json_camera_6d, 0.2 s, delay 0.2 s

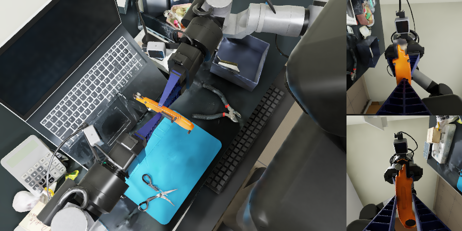R -26 -22 735, -54 79 -28, 5 36 93, 31. L -35 1 723, 54 -79 28, 3 -32 -95, 0. Camera 955, 0 -33 -94
{"right": {"position": [-0.026, -0.022, 0.735], "rotation": [-0.840, -0.491, 0.232, 0.047, 0.361, 0.931], "gripper": 0.031}, "left": {"position": [-0.035, 0.001, 0.723], "rotation": [-0.842, -0.518, 0.150, 0.026, -0.316, -0.948], "gripper": 0.000}}

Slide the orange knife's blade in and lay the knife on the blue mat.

{"right": {"position": [-0.027, -0.023, 0.735], "rotation": [-0.836, -0.497, 0.233, 0.046, 0.359, 0.932], "gripper": 0.000}, "left": {"position": [-0.037, 0.006, 0.721], "rotation": [-0.836, -0.526, 0.155, 0.024, -0.316, -0.948], "gripper": 0.000}}
